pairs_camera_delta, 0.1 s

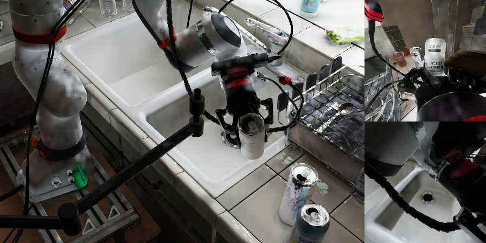R 163 43 966, 14 83 -54, -97 22 9, 56. Camera 832, 0 -72 -70

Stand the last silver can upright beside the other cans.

position x=+9 y=+45 z=-37 rotation rx=-17.5 ry=-9.9 rz=+0.2
